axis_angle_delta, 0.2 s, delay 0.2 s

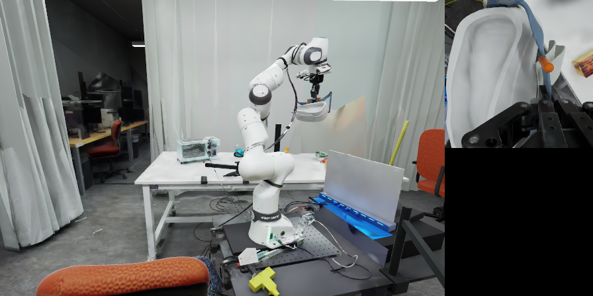R 368 -462 650, 25 -17 -95, 64 -71 29, 4. Camera -811 379 665, 95 -22 -22, -22 -98 0

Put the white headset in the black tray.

position: 11.6 2.8 -5.5; rotation: -0.35 -0.35 0.87 19.1; gripper: 0.0
